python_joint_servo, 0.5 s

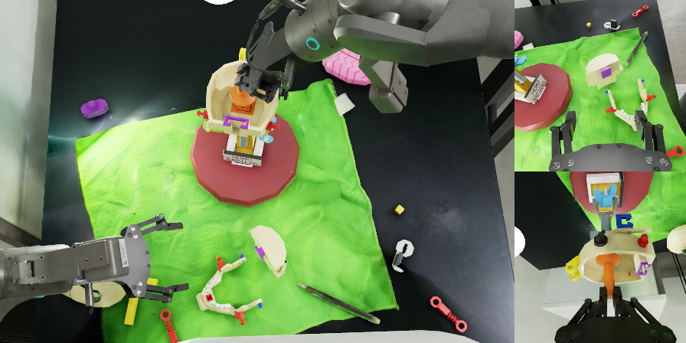R joints 106 31 -110 -99 -94 -44 -17, 427 26 251, 13 49 -86, -97 23 -2, 8. L joints -62 82 114 -117 -31 -20 -21, 238 121 118, 16 -85 -50, -98 -9 -15, 72. Camera 105 19 891, 30 -1 -95, -3 -100 0
right.servo_j([1.845, 0.533, -1.916, -1.721, -1.648, -0.776, -0.303])
right.gripper.move(0.008)
left.servo_j([-1.088, 1.437, 1.996, -2.045, -0.543, -0.342, -0.369])
left.gripper.move(0.072)

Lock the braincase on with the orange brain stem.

right.servo_j([1.834, 0.532, -1.924, -1.720, -1.655, -0.764, -0.298])
right.gripper.move(0.000)
left.servo_j([-1.087, 1.438, 1.997, -2.045, -0.542, -0.343, -0.369])
